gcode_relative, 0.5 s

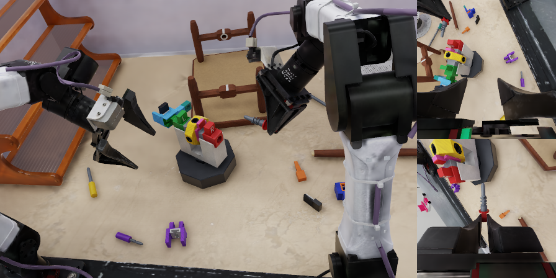R 298 -160 132, -13 61 -78, 68 -51 -52, 11. L 224 97 152, -12 -83 -55, -93 29 -23, 77. Camera -250 -196 701, 65 21 -73, 14 -98 -16

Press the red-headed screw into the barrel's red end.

T1 G91 G1 X-16.1 Y8.5 Z-6.8 A3.5 B2.5 C1.1 S0.0
T2 G91 G1 X0.0 Y0.0 Z0.0 A0.0 B0.0 C0.0 S77.0
